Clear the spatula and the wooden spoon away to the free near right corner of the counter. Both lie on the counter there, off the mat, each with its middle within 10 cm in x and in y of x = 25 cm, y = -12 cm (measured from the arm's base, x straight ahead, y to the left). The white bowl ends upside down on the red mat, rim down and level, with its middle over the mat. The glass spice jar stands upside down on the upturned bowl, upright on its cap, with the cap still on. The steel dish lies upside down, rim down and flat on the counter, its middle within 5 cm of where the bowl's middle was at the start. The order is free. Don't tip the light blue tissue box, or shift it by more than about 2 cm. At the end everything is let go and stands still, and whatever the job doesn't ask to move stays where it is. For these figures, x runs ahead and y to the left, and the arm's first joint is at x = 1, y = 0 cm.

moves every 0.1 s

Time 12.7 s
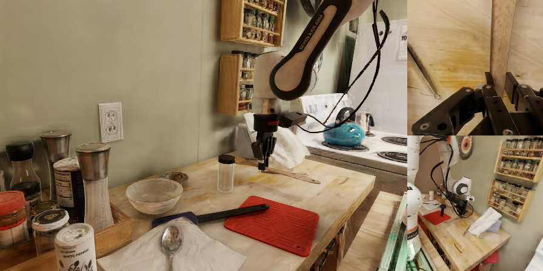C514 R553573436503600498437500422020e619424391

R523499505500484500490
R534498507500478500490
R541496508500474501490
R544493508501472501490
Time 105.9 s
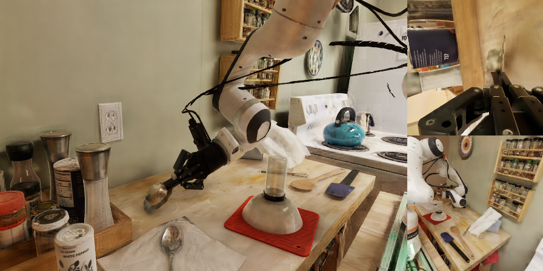C514 R479573398420541456537591518006e578450371

R497503497
R498502498
hold
hold
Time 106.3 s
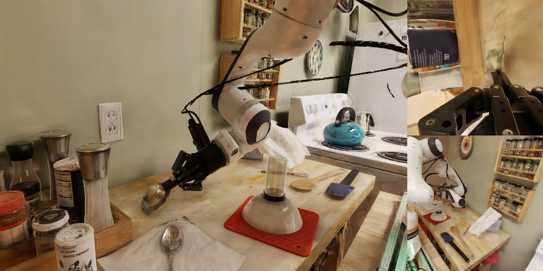C514 R478573397419540458536592519006e577450370

R501502501
R501502501
R501502501500500499514
R501502501
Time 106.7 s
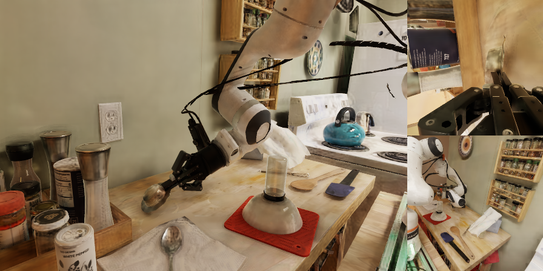C514 R479573397419541458536591519010e577450370

hold
R499497499499499500493
R498494499499499501489
R498493499499500501492
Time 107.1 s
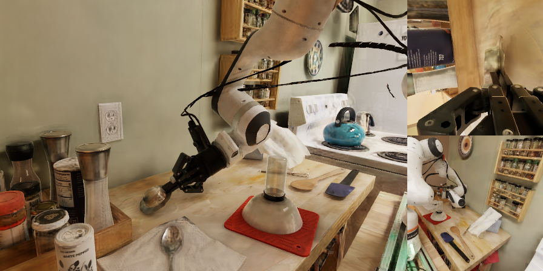C514 R479575397419542458537591520008e577451370

R499494499
R500495499
R501495499
R501495499
R501495499
R501496500
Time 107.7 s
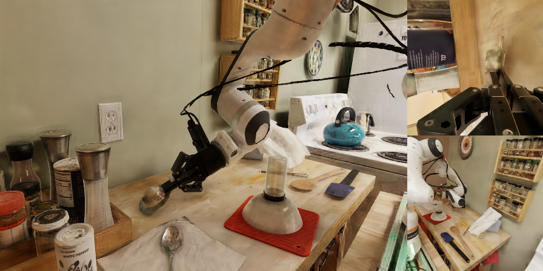C514 R478574397419542458536591520008e577451370

R502497500
R504501501500500498506
R506505502501500496506
R508510503503500493512
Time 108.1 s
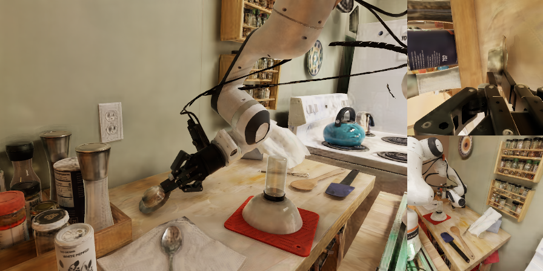C514 R478574397419542459537591519016e577450370

R509515503505499490507
R509516503506499489513
R507515502506499489507
R508512504506499491506
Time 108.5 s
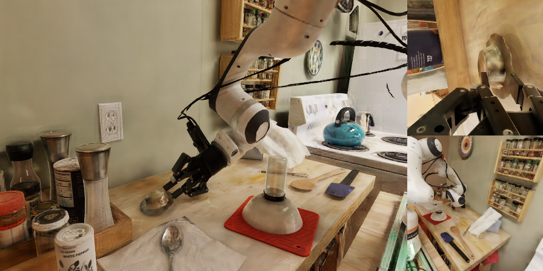C514 R481578398423550460545586522030e578450369

R510510506505499492500
R516506510504499495500
R521503514503499496500
R524480514502499497500
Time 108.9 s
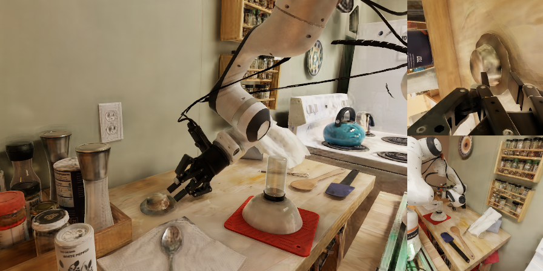C514 R484579400426555462549584525030e579449369

R524456512
R519445507e540459502
R516444503e543459502
R514462498
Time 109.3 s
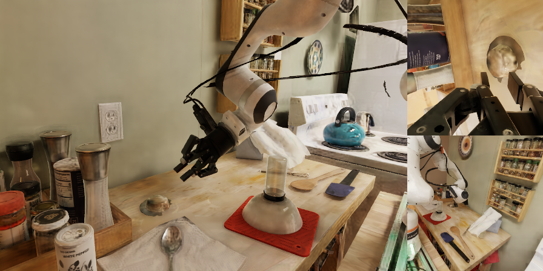C514 R487567404426555462549584526030e586441370

R512483495
R510497496
R508505498501499497500
R507507500502499497500
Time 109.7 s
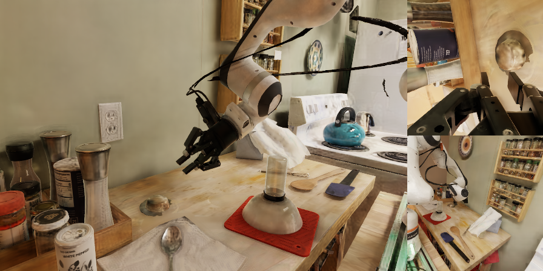C514 R489561403425554461548584524030e591437371

R505506500502499498500
R503504500
R502503501
R501502501
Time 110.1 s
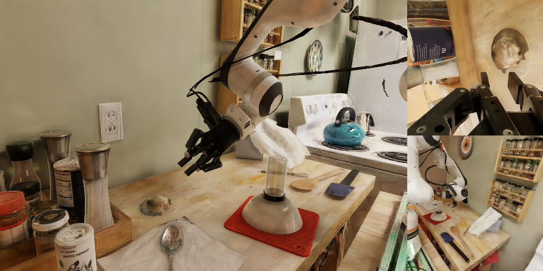C514 R490562403426556461549583526030e591437370

R500502501
hold
hold
hold
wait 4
